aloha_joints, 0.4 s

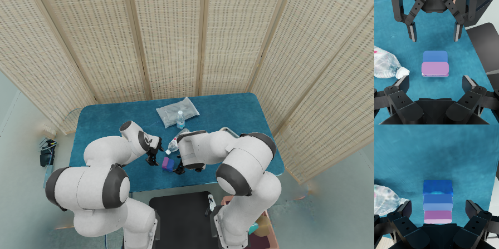R joints 48 2 -5 -156 118 158 -11, 304 43 78, 16 59 -79, -96 27 1, 85. L joints -21 -14 15 -162 -34 139 81, 330 138 126, -12 -41 -90, -96 28 0, 85. Camera -158 12 1217, 55 -4 -84, -5 -100 1
[-0.374, -0.236, 0.256, -2.819, -0.593, 2.429, 1.420, 1.00, 0.836, 0.029, -0.090, -2.718, 2.060, 2.761, -0.191, 1.00]

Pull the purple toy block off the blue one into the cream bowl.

[-0.444, -0.120, 0.243, -2.816, -0.760, 2.526, 1.526, 1.00, 0.854, 0.174, -0.083, -2.624, 2.203, 2.735, -0.307, 1.00]
